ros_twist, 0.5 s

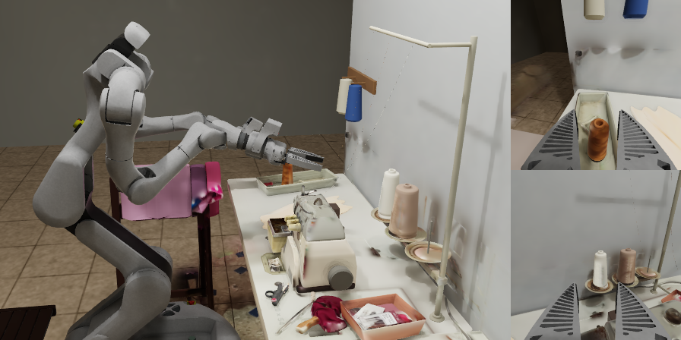R 585 -57 304, 93 -25 -25, -26 -96 -1, 68. L 551 470 163, 88 19 -43, 21 -98 0, 73. Camera 213 -1733 904, 9 93 -34, 99 -10 0

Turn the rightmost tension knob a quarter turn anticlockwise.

right_twist: {linear: {x: -0.131, y: -0.001, z: -0.005}, angular: {x: -0.13, y: -0.03, z: 0.21}}
right_gripper: {position: 0.058}
left_twist: {linear: {x: -0.011, y: -0.002, z: 0.038}, angular: {x: 0.00, y: 0.00, z: 0.00}}
left_gripper: {position: 0.075}
